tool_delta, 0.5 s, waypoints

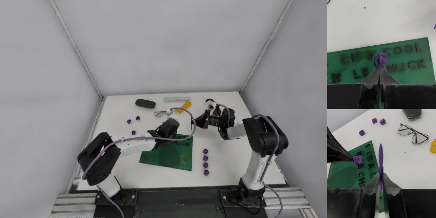R 161 705 494, -93 6 35, 35 35 87, 6. L 30 728 434, 27 61 75, 95 -3 -31, 1. Camera 825, -2 76 65, 100 3 0

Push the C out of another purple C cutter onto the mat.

R519508448495503496494 L479575499492495510499
